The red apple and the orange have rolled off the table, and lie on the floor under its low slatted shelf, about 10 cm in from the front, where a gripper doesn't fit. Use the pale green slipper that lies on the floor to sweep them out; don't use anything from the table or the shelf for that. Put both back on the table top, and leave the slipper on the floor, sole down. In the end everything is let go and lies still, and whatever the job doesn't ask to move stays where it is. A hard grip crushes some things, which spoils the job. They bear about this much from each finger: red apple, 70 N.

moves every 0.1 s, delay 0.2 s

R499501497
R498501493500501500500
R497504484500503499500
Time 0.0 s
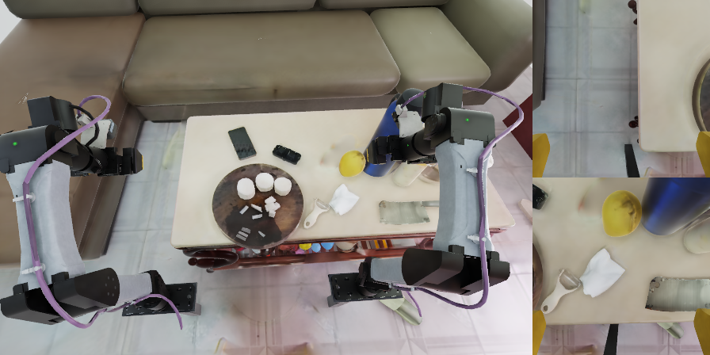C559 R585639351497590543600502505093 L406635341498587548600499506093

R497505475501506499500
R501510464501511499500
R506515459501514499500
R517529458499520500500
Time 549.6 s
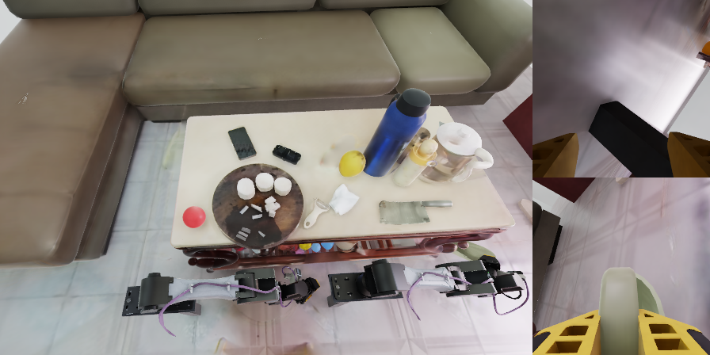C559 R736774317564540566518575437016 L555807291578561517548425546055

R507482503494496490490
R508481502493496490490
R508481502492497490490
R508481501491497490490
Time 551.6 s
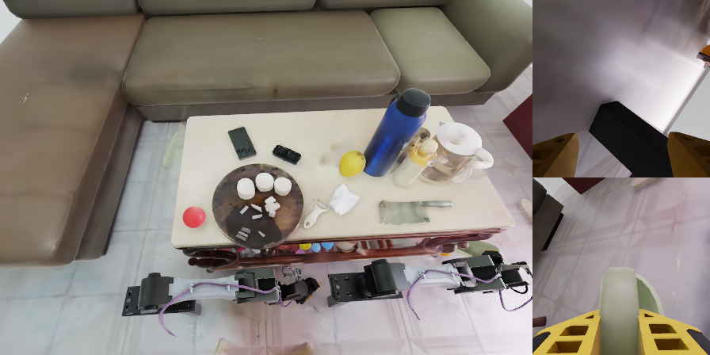C559 R737767320563539567534564431016 L555807291578561517549425546055

hold
R499500499
R499499499500500500490
R498499499
R497498498499501500490
R497498498498502500490
R497498498497502499490
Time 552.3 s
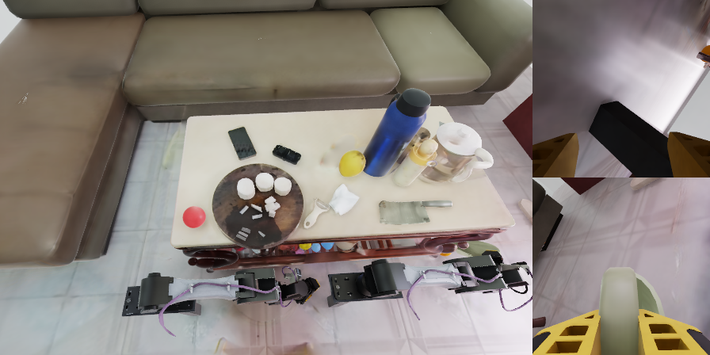C559 R737767320564539566534563430016 L555807291578561517549425546055

R498498498497502499490
R498498498497503498490
R498498498496503498490
R498497497496504498490
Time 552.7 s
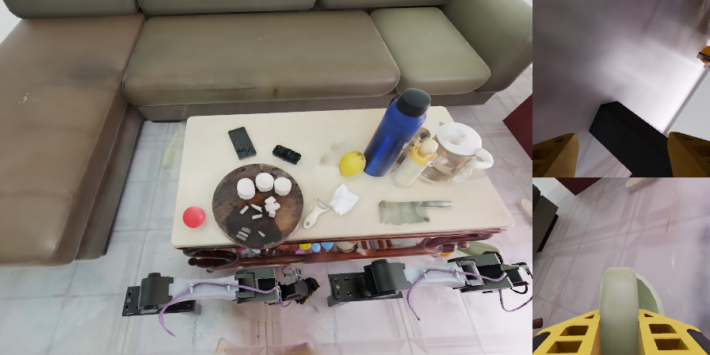C559 R736766319565541564532562429016 L555807291578561517549425546055

R498498497495504499490
R498498497495505499490
R499498497495506499490
R499499497495507499490
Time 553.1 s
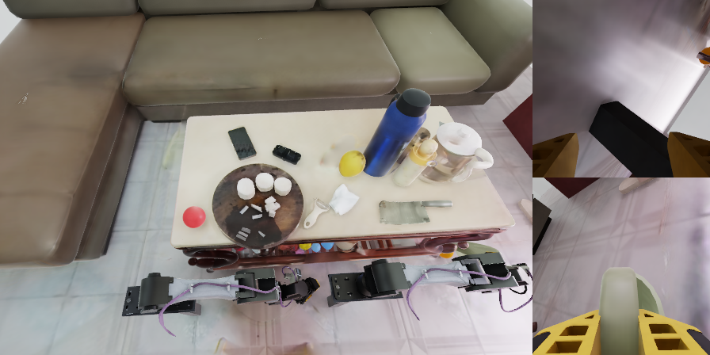C559 R735765317568543560528560425016 L555807291578561517549425546055

R499500498495507500490
R499501497495508501490
R499502495495509502490
R498503495495510502490
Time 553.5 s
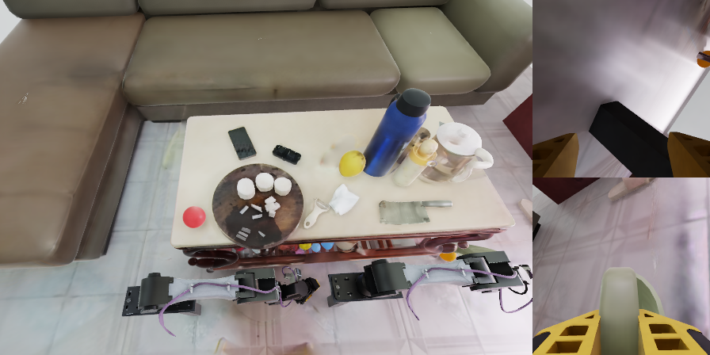C559 R735764314572544554524557421016 L555807291578561517549425546055

R498504494495510503490
R498504492496510503490
R498505491496510504490
R498506490496510504490
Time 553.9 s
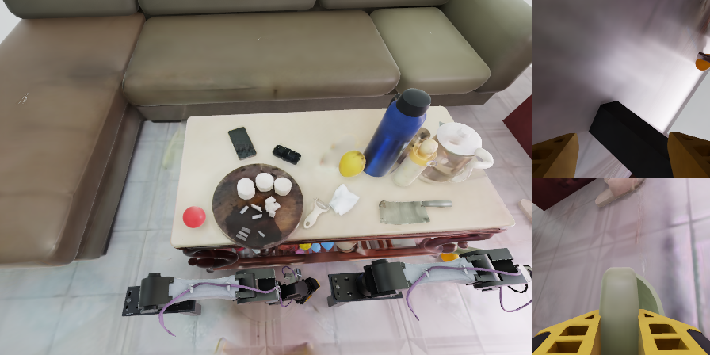C559 R735763312575547547518554418016 L555807291578561517549425546055

R498507488496510505490
R498508485497510506490
R498509484498510507490
R498510482498510508490
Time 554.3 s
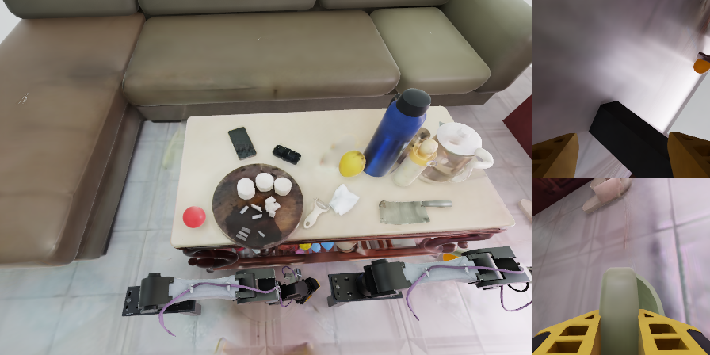C559 R736762310578549539511551414016 L555807291578561517549425546055

R497512480499511510490
R496513478499511511490
R495513479499511511490
R495513482500510510490
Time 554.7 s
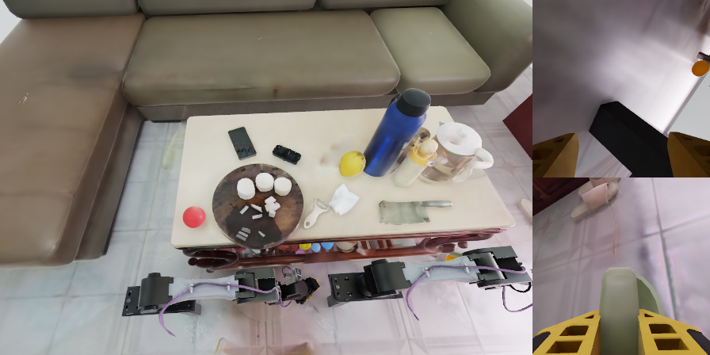C559 R737761306580551532504548412016 L555807291578561517549425546055

R494514488500507509490
R493514492500505508490
R493514494500504508490
R493514495501503508490
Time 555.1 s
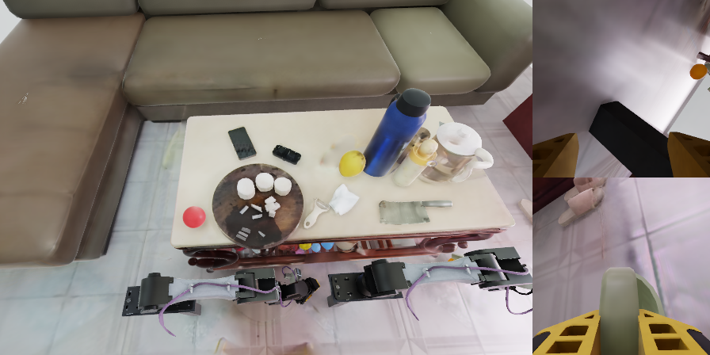C559 R738761302580554526497547412016 L555807291578561517549425546055

R493513495501503507490
R493513496501503507490
R494512497500502507490
R494511498500502506490
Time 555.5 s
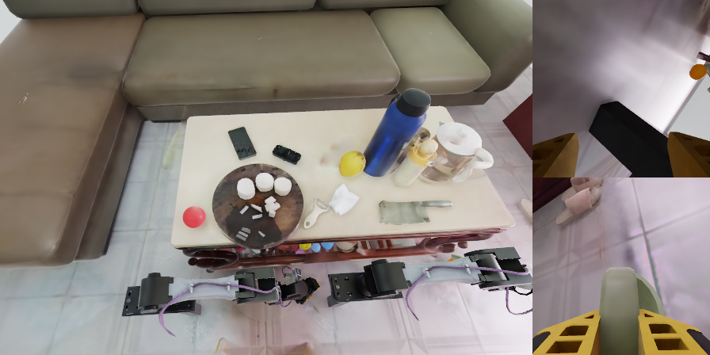C559 R738761301580555525495547412016 L555807291578561517549425546055

R495509498500501504490
R497506498
R499503500
hold
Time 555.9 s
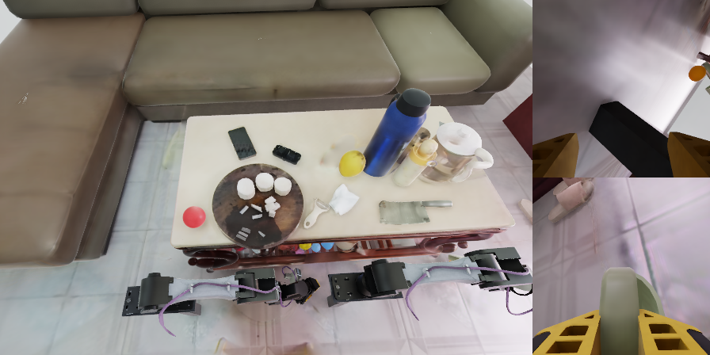C559 R736763300578558523491547412016 L555807291578561517549425546055

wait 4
R501500501500501500490
R501501501500502501490
R502501499500507502490
R502501499501511503490
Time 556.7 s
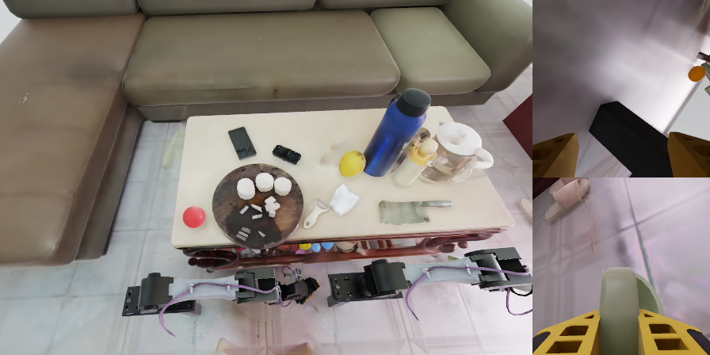C559 R736764300577559523490547412016 L555807291578561517549425546055

R502502499501515505490
R502502498501518506490
R501502500501520506490
R499502500501521506490
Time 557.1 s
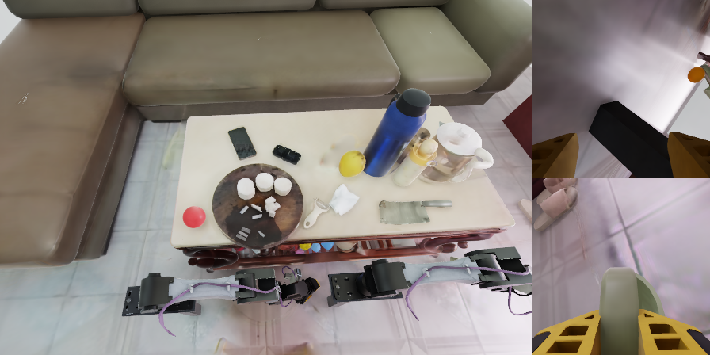C559 R737764297577562514479546414016 L555807291578561517549425546055

R496503499502521506490
R493504499502521506490
R489504497503522505490
R487504496503522504490
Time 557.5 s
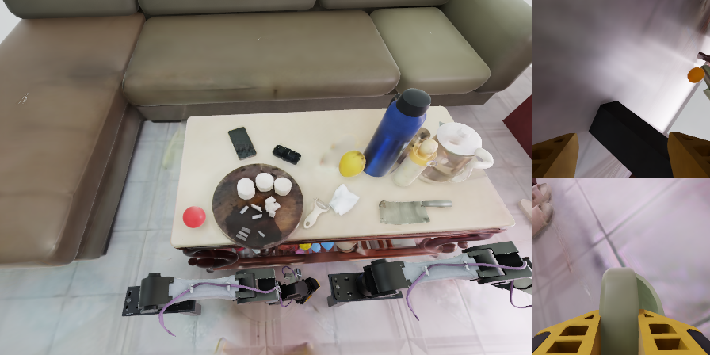C559 R738764296575566499460544419016 L555807291578561517549425546055

R484503494503522503490
R482502491502522503490
R480502488502522504490
R478502485502521504490
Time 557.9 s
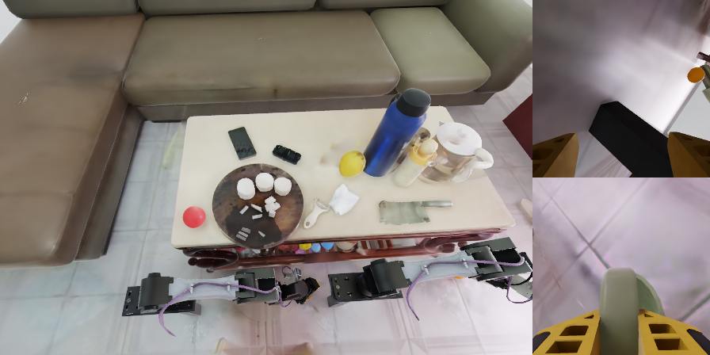C559 R735766294571569487444544430016 L555807291578561517549425546055

R475502483502518505490
R473502483502516505490
R470503485502512506490
R469504485501510506490
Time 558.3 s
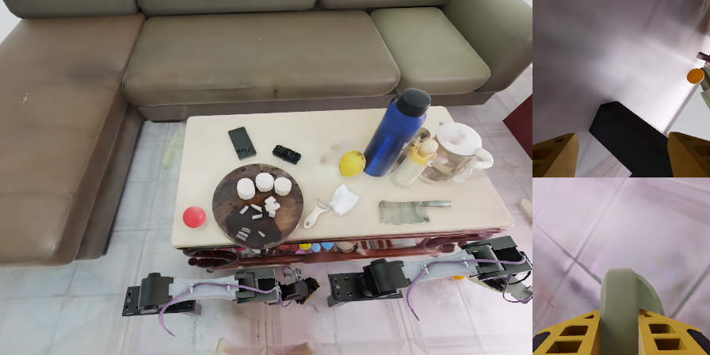C559 R731766290567571476431545443016 L555807291578561517549425546055

R468504482500509507490
R468505480500508507490
R468506479499506507490
R467506479499505507490
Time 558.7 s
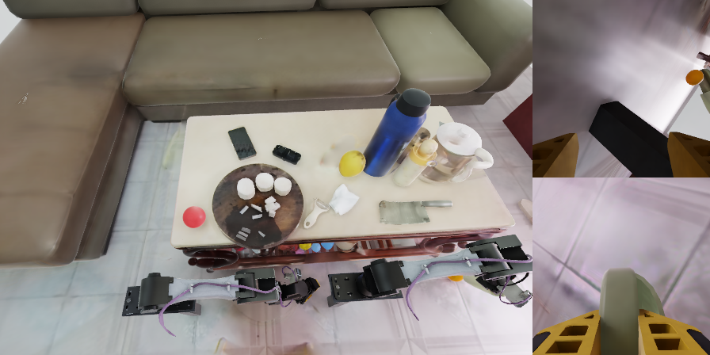C559 R725765286562574473425544450016 L555807291578561517549425546055

R471507483498503507490
R475506488499502506490
R483504494499501504490
R487503499499500503490
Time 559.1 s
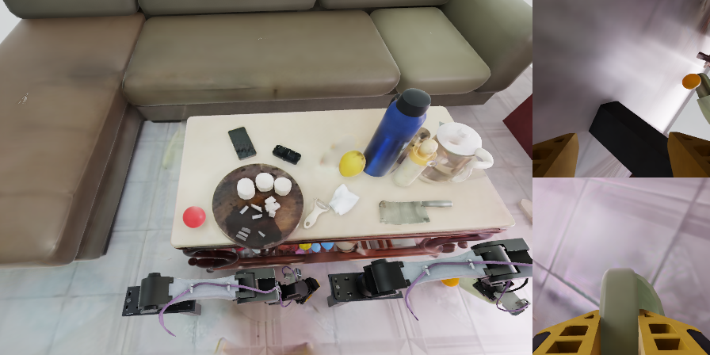C559 R719766280557576470421541454016 L555807291578561517549425546055

R489502501499500503490
R490502501
R490502501
R490502501
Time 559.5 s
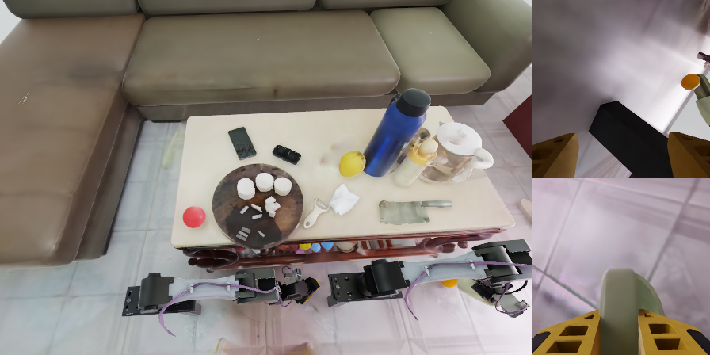C559 R717766279556577469420540455016 L555807291578561517549425546055

R491502501
R493503501
R495503501
R496503501
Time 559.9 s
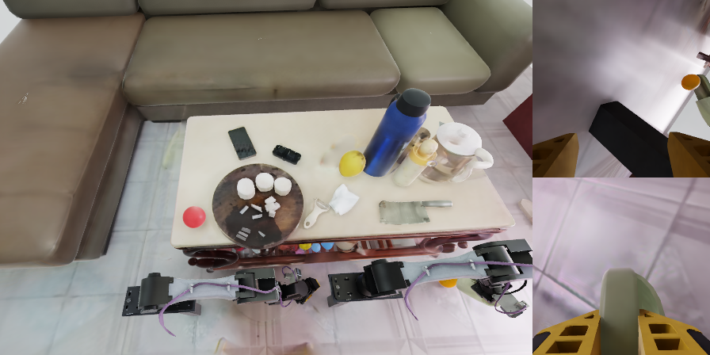C559 R716766279555577469420540455016 L555807291578561517549425546055

R496503500
R497503500
R497503499
R498502500
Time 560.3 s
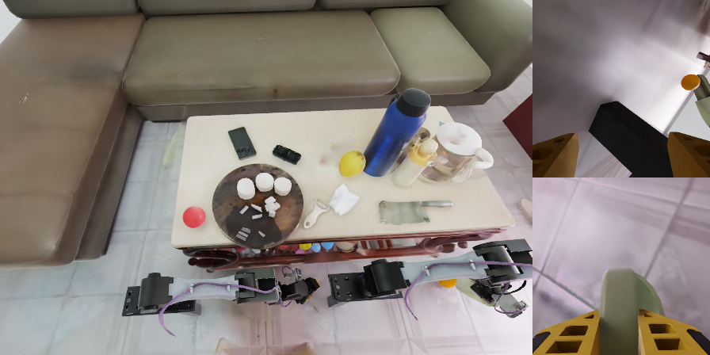C559 R716766278555577469420539455016 L555807291578561517549425546055

R498502500
R498502500
R498502499
R498502499
R498502500
R499502500
R499502500
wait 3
R497502497
R495502495
R487503492500501502490
R482503489500502502490
R479500485500503502490
R482496482501503500490
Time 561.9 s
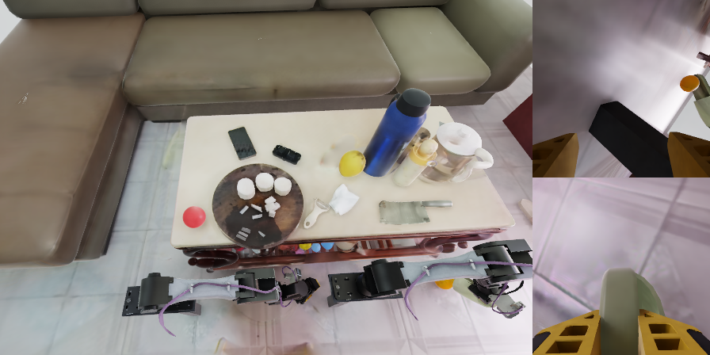C559 R714767278553578468419537455016 L555807291578561517549425546055

R485491481501503498490
R490487483501503496490
R493485485501502495490
R494486487502502494490
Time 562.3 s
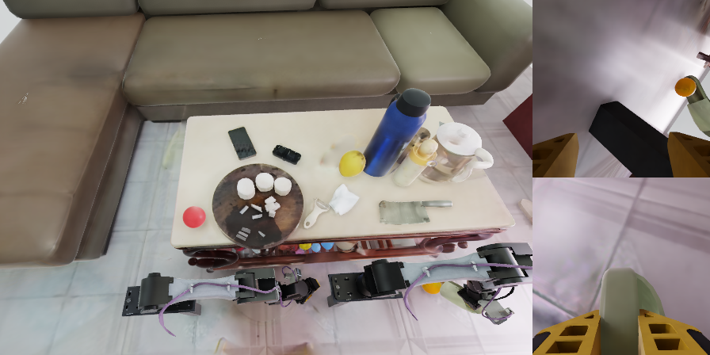C559 R701771272544583466414529458016 L555807291578561517549425546055

R493487487502502495490
R491489487502501495490
R490491487502501496490
R491491488502500496490
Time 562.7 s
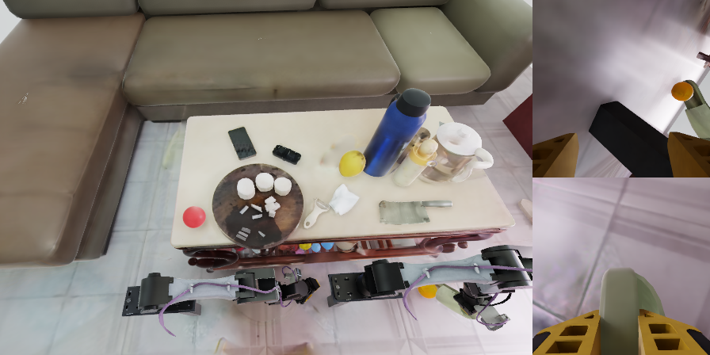C559 R694769268542584464412527461016 L555807291578561517549425546055

R497490492502499495490
R503490495502498494490
R510490499502498494490
R514489500502497493490
